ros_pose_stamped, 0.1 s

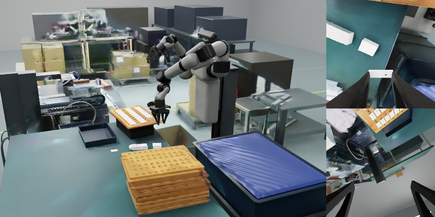R 278 -253 404, 76 3 -65, 31 86 40, 89. L 341 151 140, -1 12 -99, -98 -22 -1, 33. Camera 923 1758 846, -33 -88 -34, -94 35 0
right_pose: {position: {x: 0.2781, y: -0.2534, z: 0.4037}, orientation: {x: 0.230, y: 0.878, z: 0.121, w: 0.401}}
right_gripper: {position: 0.0889}
left_pose: {position: {x: 0.3407, y: 0.1507, z: 0.1397}, orientation: {x: -0.779, y: 0.624, z: 0.041, w: 0.041}}
left_gripper: {position: 0.0335}

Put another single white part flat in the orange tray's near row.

left_pose: {position: {x: 0.3471, y: 0.0820, z: 0.1521}, orientation: {x: -0.762, y: 0.647, z: 0.008, w: 0.035}}
left_gripper: {position: 0.0305}
